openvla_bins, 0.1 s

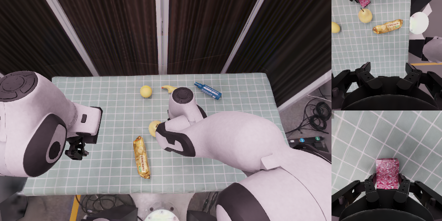R 53 78 914, -1 39 92, 52 79 -33, 54. L -249 91 607, -1 41 91, -5 91 -41, 85. Camera 901, 0 -39 -92

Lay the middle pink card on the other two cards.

128 128 128 128 128 128 161 128 128 128 128 128 128 255
